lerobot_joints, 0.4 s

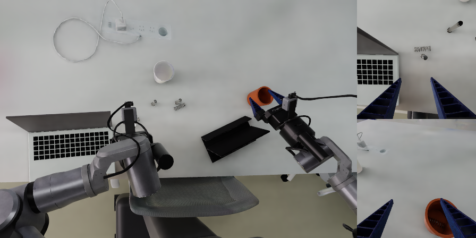R joints -11 -72 33 -99 -32 5 -57, 471 -330 138, 82 31 -49, 36 -93 0, 90. L joints -43 53 -53 -127 41 92 10, 329 165 118, 32 3 -95, 10 -100 0, 56. Camera 292 202 912, 11 -25 -96, -3 -97 25
{"right_j1.pos": -10.8, "right_j2.pos": -71.9, "right_j3.pos": 33.3, "right_j4.pos": -99.3, "right_j5.pos": -32.0, "right_j6.pos": 5.2, "right_j7.pos": -56.8, "right_grip.pos": 87, "left_j1.pos": -43.3, "left_j2.pos": 53.4, "left_j3.pos": -52.6, "left_j4.pos": -127.2, "left_j5.pos": 40.9, "left_j6.pos": 92.2, "left_j7.pos": 10.1, "left_grip.pos": 54}

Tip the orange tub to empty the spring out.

{"right_j1.pos": -9.4, "right_j2.pos": -72.5, "right_j3.pos": 33.8, "right_j4.pos": -91.9, "right_j5.pos": -32.2, "right_j6.pos": -6.2, "right_j7.pos": -56.9, "right_grip.pos": 100, "left_j1.pos": -43.8, "left_j2.pos": 55.8, "left_j3.pos": -55.6, "left_j4.pos": -131.0, "left_j5.pos": 39.0, "left_j6.pos": 91.3, "left_j7.pos": 6.6, "left_grip.pos": 62}
